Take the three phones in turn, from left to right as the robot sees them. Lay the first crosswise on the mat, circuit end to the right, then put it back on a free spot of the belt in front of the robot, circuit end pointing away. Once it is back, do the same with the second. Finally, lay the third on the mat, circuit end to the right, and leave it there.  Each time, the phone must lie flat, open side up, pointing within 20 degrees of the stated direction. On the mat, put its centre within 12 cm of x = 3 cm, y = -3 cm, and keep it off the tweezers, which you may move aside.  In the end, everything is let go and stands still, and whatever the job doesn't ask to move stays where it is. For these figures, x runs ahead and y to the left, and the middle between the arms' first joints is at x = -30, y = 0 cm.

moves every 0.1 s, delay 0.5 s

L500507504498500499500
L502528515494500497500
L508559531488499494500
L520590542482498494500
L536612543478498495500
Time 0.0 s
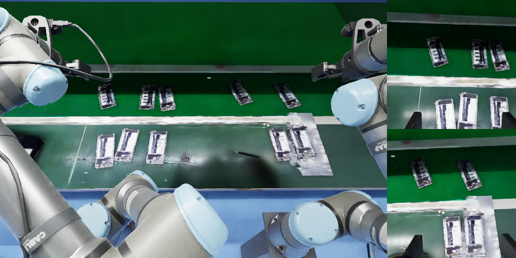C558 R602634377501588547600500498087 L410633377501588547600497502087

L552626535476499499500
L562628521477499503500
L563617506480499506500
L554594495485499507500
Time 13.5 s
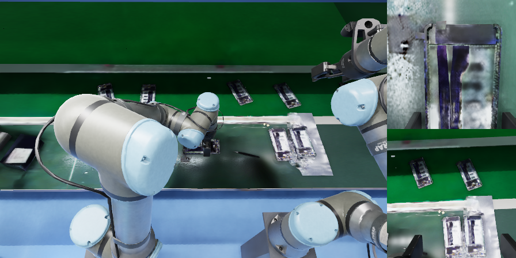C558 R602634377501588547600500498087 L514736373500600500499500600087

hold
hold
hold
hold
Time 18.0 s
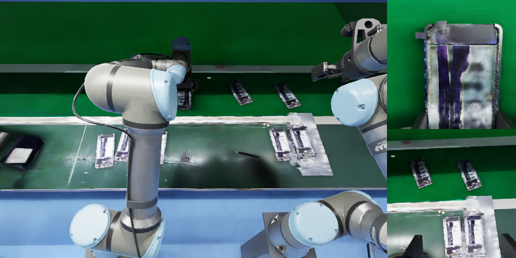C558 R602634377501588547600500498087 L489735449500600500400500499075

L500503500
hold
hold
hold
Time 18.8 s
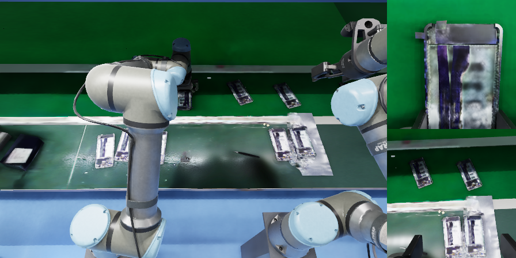C558 R602634377501588547600500498087 L489737449500600500400500499075

L500500500500500500507
hold
hold
hold
hold
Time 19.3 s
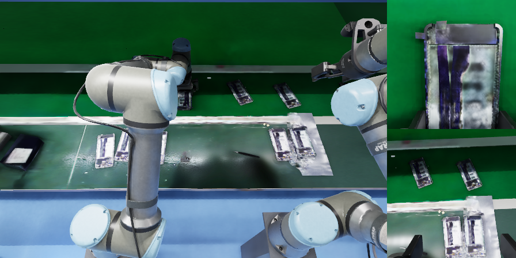C558 R602634377501588547600500498087 L489737449500600500400500499084

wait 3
L500485500
L500470499
L488456493
L476454487
L461456478
L457459473
L454460470
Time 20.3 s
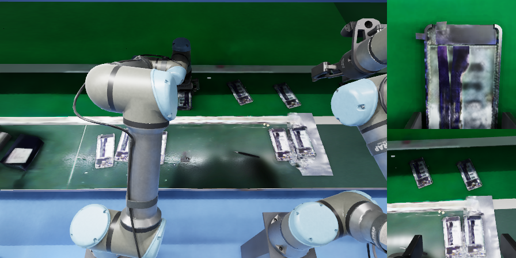C558 R602634377501588547600500498087 L489735449500600499400500499088

L454461470
L454461470
L454461470
L454461470
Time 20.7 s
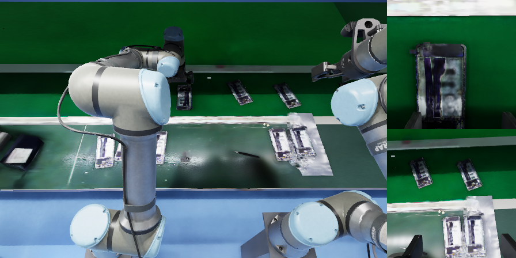C558 R602634377501588547600500498087 L480720444500600499400500499088

L453461470
L470475481
L487488492
hold
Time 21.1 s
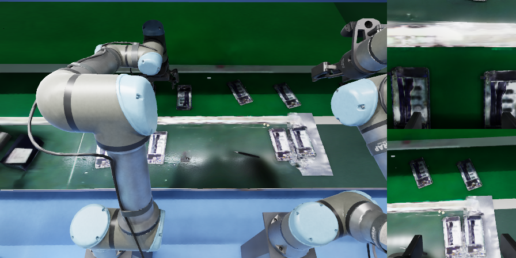C558 R602634377501588547600500498087 L464706432500600499400500499088

hold
R497507505498499500500
R489528518494498500500
R478558534488496499500
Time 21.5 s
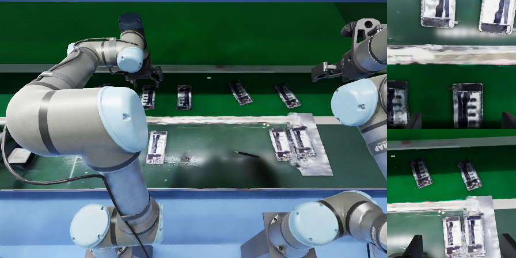C558 R602634377501588547600500498087 L450695424500600500400500499088

R469589544483494499500
R465610543479492498500
R465623533478492499500
R469625519478493499500
R475616506480494499500
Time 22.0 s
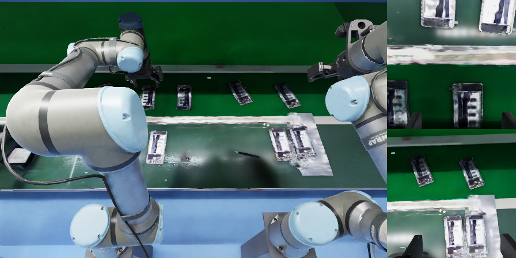C558 R600640381500590543600500499087 L450695424500600500400500499088

R482594497483495499500
R489560494489496500500
R495527496495498500500
R499507499
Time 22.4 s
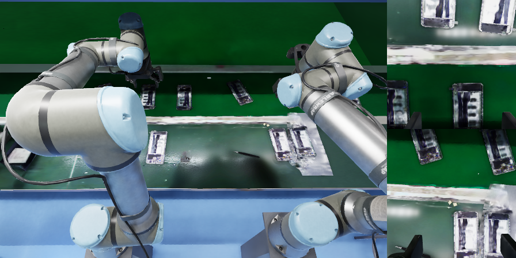C558 R588679395500598519600499509087 L450695424500600500400500499088

hold
hold
hold
hold
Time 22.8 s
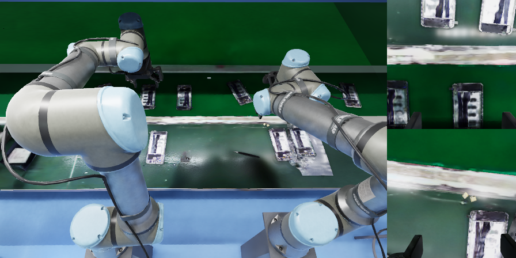C558 R582709394500600500599500514087 L450695424500600500400500499088

R498500508
R491500528500497500500
R482501556500494500500
R476506580500491500500
R472514593500490500500
R472522595500489500500
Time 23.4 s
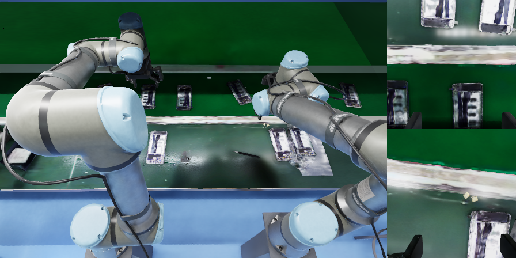C558 R581710394500600500599500515087 L450695424500600500400500499088

R474528586500490500500
R480528569500492500500
R488521544500495500500
R496510520
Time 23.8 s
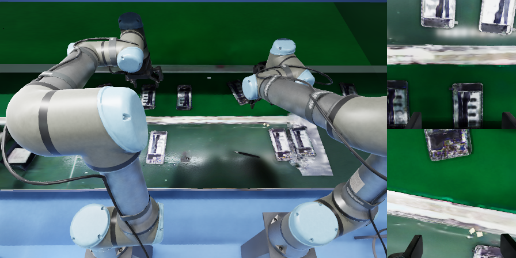C558 R574712415500600500597500523087 L450695424500600500400500499088

R500502505
hold
hold
hold
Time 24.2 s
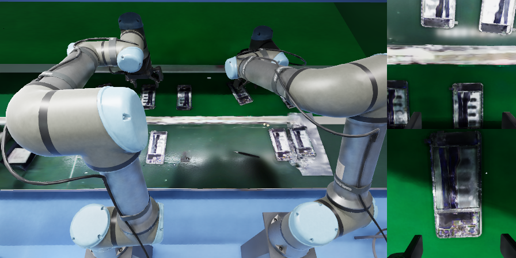C558 R565721444500600500594500534087 L450695424500600500400500499088

hold
R496514508
R490541522
R487553528
R491536518
R496511505
hold
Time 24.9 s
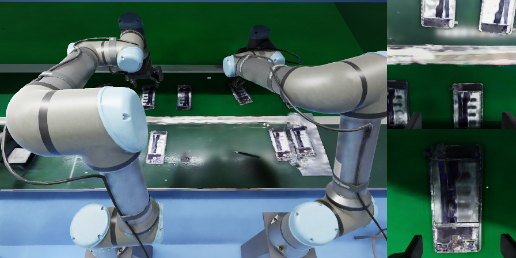C558 R564723447500600500594500535087 L450695424500600500400500499088

hold
hold
hold
R500500500500499500460
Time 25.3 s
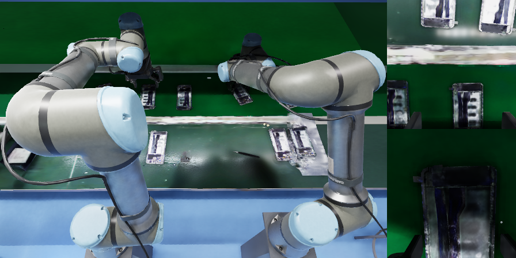C558 R561736454500600500594500535087 L450695424500600500400500499088

R500500500500499500460
R500500500500499500460
R500500500500500500460
R500500500500500500460
R500500500500500500460
hold
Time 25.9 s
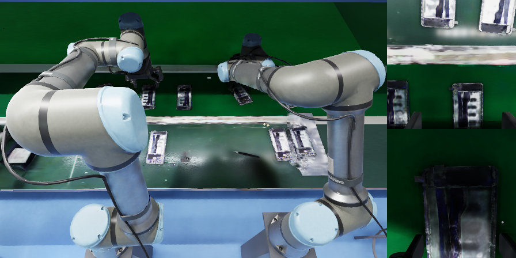C558 R561736454500600500594500535080 L450695424500600500400500499088

hold
hold
hold
R500480500
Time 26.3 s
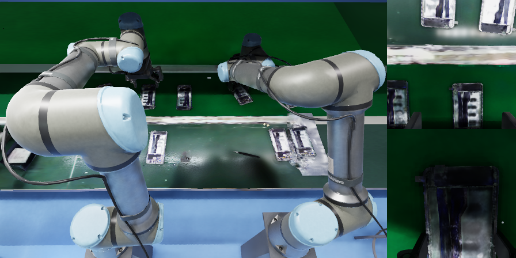C558 R561736454500600500593500536075 L450695424500600500400500499088

R500460500
R500464501
R500484501
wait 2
R492501495500498500490
R472501481500490500490
R445502459500479500490
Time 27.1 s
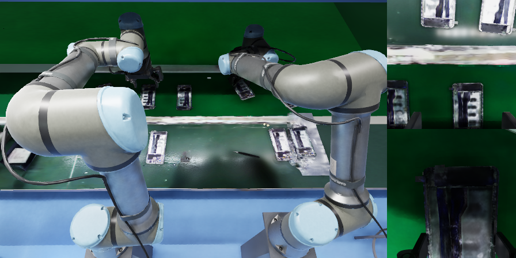C558 R561726454500600500593500536075 L450695424500600500400500499088

R423503436500468500490
R413505416500461500490
R414507399500456500490
R423508389500454500490
R438509386500454500490
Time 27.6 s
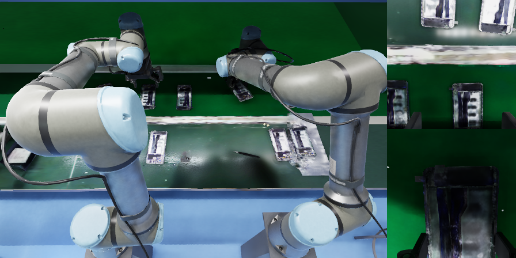C558 R555727450500600500591500542075 L450695424500600500400500499088

R455509392500456500490
R472509405500462500490
R484508426500470500490
R493505453500482500490
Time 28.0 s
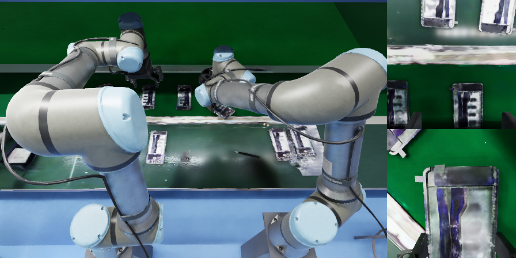C558 R526729419500600500560500580075 L450695424500600500400500499088

R498502480500492500490
R500500495
hold
hold
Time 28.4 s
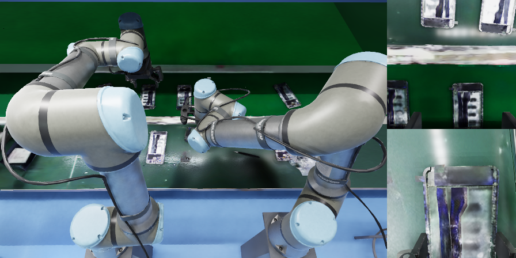C558 R511732381500600500511500599075 L450695424500600500400500499088

hold
R500501500
R500502500
R500503500
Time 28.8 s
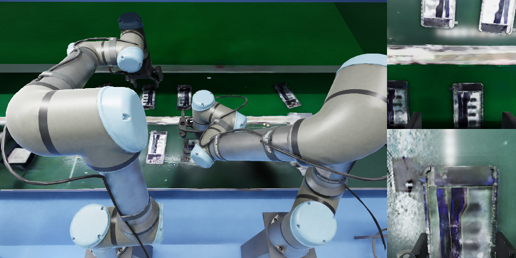C558 R510733373500600500500500600075 L450695424500600500400500499088

R501504500
R501504499
R501504499
R501504500
R500504500
R500504500
R500504500
R501504499
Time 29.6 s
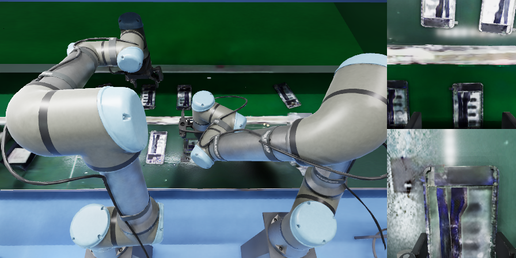C558 R510734373500600500500500600075 L450695424500600500400500499088

R501503499
R501502499
R500500500
hold
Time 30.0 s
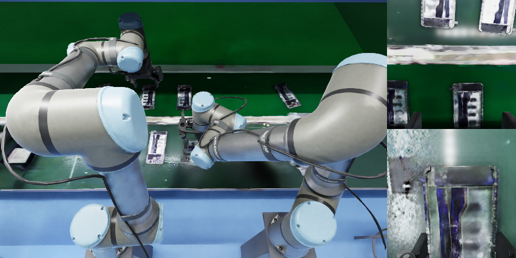C558 R509735373500600500500500600075 L450695424500600500400500499088

hold
hold
R500500500500500500514
R500500500500500500512
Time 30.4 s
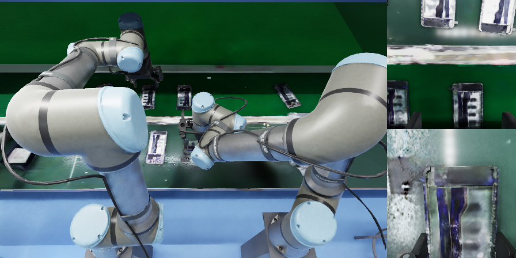C558 R509736373500600500500500600076 L450695424500600500400500499088

R500500500500500500512
R500500500500500500507
hold
hold
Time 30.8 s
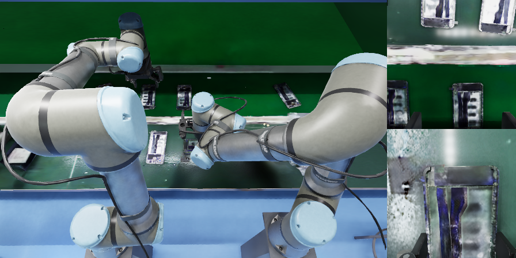C558 R509736373500600500500500600076 L450695424500600500400500499088

hold
hold
hold
hold
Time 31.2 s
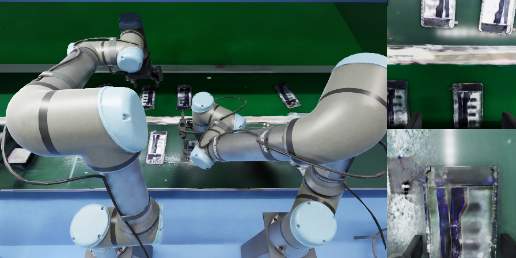C558 R509736373500600500500500600087 L450695424500600500400500499088

hold
R500486500
R500472500
R499474500
R499489500
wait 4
R500507500
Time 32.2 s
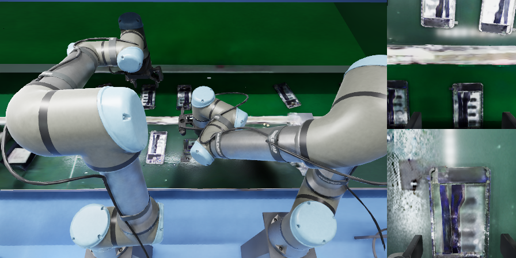C558 R509729373500600500500500600087 L450695424500600500400500499088

R500520500
R501526500
R501518500
R501506500
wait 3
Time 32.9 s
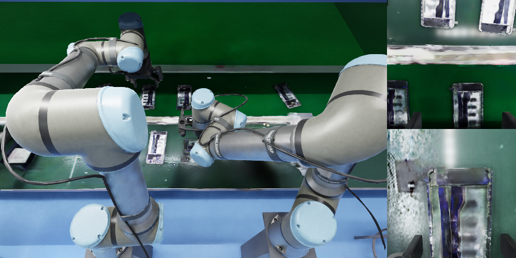C558 R509733373500600500500500600087 L450695424500600500400500499088

R501500500500500500460
R501500500500500500460
R500500500500500500460
R500500500500500500460
R500500500500500500460
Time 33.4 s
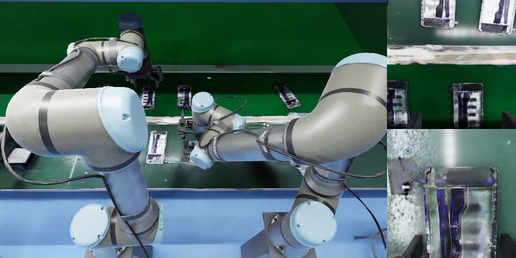C558 R509736373500600500500500600087 L450695424500600500400500499088

R500500500500500500460
hold
hold
hold
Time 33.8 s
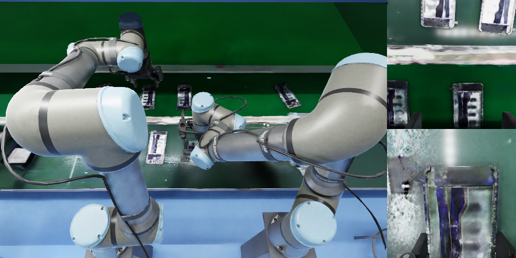C558 R509736373500600500500500600075 L450695424500600500400500499088

hold
R500480500
R500460500
R499463501
R499484500
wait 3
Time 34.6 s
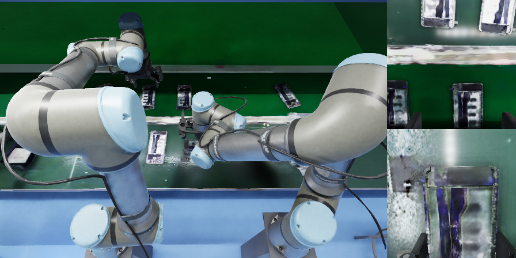C558 R510732373501600500500500600075 L450695424500600500400500499088

hold
R499500501
R499500503500498500490
R499500507500495500490
R499499512500492500490
R498499516500490501490
R498499520500488501490
R498500523500486501490
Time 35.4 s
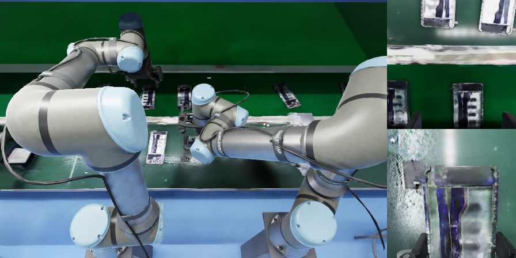C558 R509726373500600500500500600075 L450695424500600500400500499088

R498500526500484500490
R499500528500483500490
R500501531500481500490
R501501533500480500490
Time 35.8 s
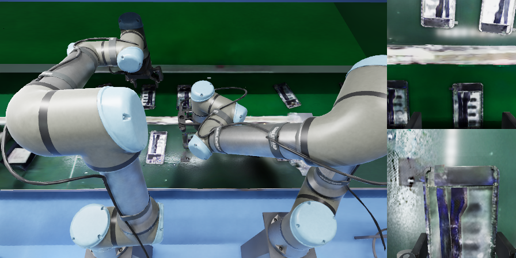C558 R509726377500600500490500599076 L450695424500600500400500499088

R502502535500478500490
R503502537500478500490
R505503539500477501490
R507503540501477501490
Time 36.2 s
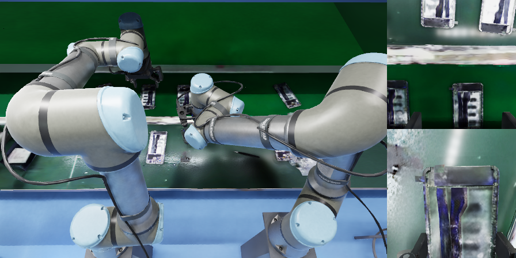C558 R508726386499600500470500595076 L450695424500600500400500499088

R509504540501476500490
R509504540501476500490
R511505540500476500490
R513505539500477500490
